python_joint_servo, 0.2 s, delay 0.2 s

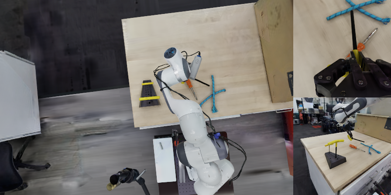R joints 38 36 -32 -88 -8 100 -53, 611 33 117, -23 -48 -85, -89 46 -2, 15. Camera 416 339 1271, 7 -1 -100, -9 -100 0
arm.servo_j([0.662, 0.626, -0.556, -1.535, -0.140, 1.744, -0.933])
arm.gripper.move(0.015)

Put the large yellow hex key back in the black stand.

arm.servo_j([0.703, 0.400, -0.548, -1.718, -0.041, 1.786, -0.789])
arm.gripper.move(0.000)
